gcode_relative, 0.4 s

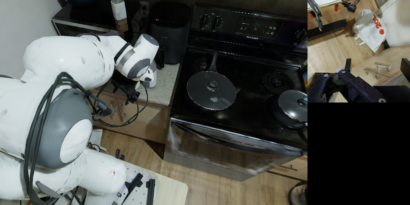R 354 68 188, -26 38 -89, 38 88 27, 81. Camera -63 -241 892, 52 17 -83, 32 -95 0

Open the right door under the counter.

G91 G1 X7.8 Y5.8 Z-38.9 A4.6 B3.3 C-7.9 S73.1
